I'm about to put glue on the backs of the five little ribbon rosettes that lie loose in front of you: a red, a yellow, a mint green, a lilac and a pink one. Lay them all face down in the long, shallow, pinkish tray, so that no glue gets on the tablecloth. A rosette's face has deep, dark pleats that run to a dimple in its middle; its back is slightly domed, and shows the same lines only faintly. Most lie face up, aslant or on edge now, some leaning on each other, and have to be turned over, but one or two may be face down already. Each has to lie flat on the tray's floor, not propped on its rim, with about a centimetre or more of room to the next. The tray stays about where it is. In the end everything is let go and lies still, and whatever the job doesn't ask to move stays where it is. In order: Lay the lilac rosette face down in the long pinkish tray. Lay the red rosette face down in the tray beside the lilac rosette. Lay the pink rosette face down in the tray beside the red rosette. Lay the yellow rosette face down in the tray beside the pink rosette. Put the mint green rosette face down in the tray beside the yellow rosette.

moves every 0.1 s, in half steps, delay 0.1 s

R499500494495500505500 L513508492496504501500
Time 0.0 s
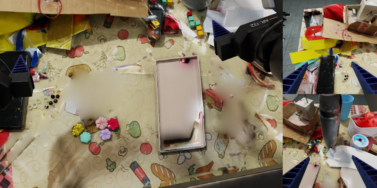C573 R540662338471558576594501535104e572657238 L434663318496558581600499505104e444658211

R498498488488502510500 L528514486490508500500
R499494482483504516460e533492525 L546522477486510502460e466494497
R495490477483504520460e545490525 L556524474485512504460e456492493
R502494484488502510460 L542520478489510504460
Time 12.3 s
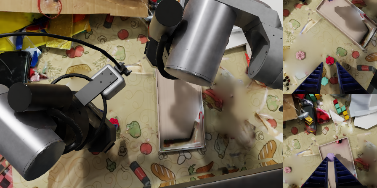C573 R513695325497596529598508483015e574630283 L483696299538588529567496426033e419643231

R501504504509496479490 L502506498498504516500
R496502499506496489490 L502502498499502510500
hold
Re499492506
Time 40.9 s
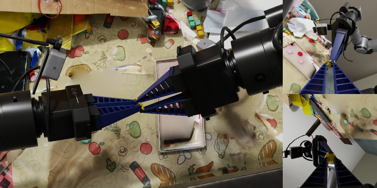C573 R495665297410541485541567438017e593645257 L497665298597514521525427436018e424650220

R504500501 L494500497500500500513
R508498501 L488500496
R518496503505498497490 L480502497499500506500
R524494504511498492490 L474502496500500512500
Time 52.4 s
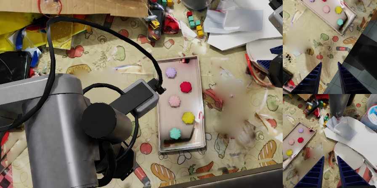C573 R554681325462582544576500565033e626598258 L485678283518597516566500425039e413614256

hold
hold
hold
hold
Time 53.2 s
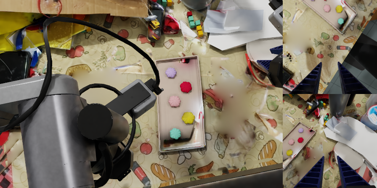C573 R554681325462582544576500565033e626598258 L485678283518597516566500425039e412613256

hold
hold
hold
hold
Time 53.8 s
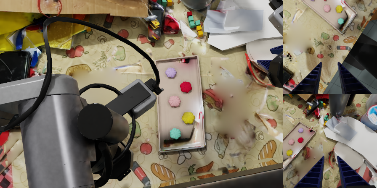C573 R554681325462582544576500565033e626598258 L485678283518597516566500425039e412613256

done
